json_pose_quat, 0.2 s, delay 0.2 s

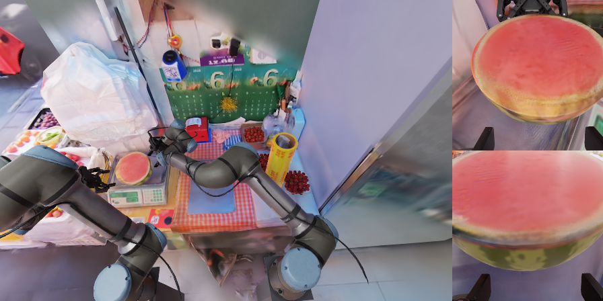R 659 346 161, -24 67 -70, 85 49 18, 88. L 541 536 192, 50 -66 -57, -85 -49 -18, 87. Camera -104 -66 1166, 62 -3 -78, -8 -100 -2
{"right": {"position": [0.659, 0.346, 0.161], "rotation": [0.288, -0.430, -0.815, -0.261], "gripper": 0.088}, "left": {"position": [0.541, 0.536, 0.192], "rotation": [0.160, 0.745, -0.478, 0.437], "gripper": 0.087}}

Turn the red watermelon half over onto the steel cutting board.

{"right": {"position": [0.657, 0.346, 0.159], "rotation": [0.288, -0.430, -0.815, -0.260]}, "left": {"position": [0.542, 0.536, 0.192], "rotation": [0.160, 0.744, -0.479, 0.437]}}
